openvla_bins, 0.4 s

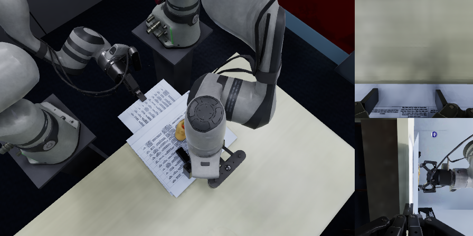R -124 -70 831, 65 70 -28, 0 -37 -93, 2. L 86 146 745, 10 46 88, -74 62 -24, 88. Camera 755, 0 -36 -93

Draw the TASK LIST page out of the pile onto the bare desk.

124 124 129 128 128 128 1 128 129 128 128 128 128 255
